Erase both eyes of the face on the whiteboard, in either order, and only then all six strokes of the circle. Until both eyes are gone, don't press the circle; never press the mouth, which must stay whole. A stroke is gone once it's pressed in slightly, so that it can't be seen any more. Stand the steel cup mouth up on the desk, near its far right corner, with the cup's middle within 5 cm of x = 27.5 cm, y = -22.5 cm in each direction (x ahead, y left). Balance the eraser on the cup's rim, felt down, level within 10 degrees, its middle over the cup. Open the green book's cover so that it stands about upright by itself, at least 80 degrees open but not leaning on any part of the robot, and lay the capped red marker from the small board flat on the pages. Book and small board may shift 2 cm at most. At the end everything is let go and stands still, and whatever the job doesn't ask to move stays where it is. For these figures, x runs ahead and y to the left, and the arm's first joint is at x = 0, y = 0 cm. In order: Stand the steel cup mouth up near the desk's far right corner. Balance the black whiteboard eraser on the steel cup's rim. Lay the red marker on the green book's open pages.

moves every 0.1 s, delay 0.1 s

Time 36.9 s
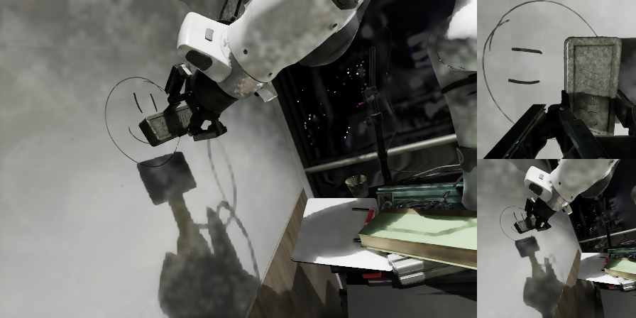C510 R467491370421515560513599492049e624436345

R468470522497490495490
R471487514498494496490
R472498509499497497490
R474504507
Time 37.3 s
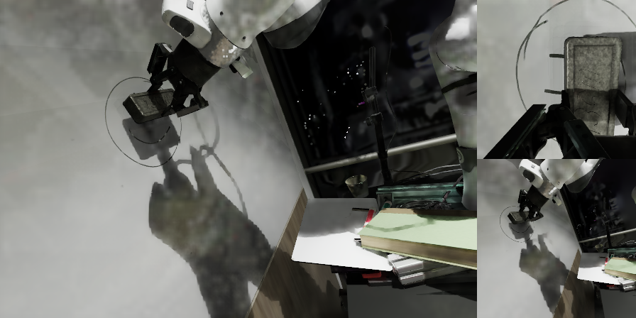C510 R462480376416519551517598492049e624435347

R475506507
R478505508
R481503508
R484503507
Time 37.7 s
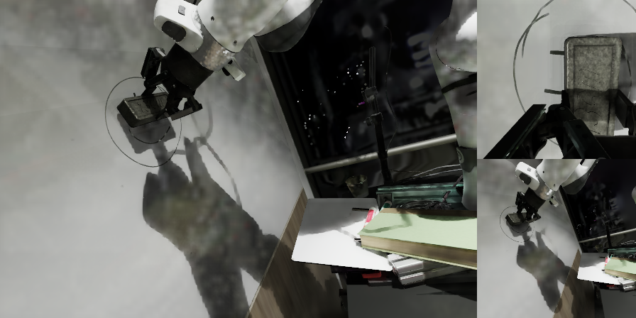C510 R458481377416520550519598492049e620434349

R486502506
R488503506
R489503506
R489503506
